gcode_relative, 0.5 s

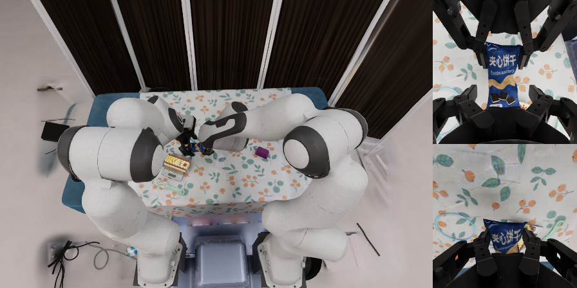R 418 70 137, 4 42 -91, -100 9 0, 52. L 421 122 137, -3 -42 -91, -100 7 0, 85. Camera -185 10 1137, 53 1 -85, 1 -100 0

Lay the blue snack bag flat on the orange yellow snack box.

T1 G91 G1 X0.4 Y0.0 Z0.2 A0.0 B0.0 C0.0 S11.7
T2 G91 G1 X0.0 Y0.3 Z0.4 A0.0 B0.0 C0.0 S81.0
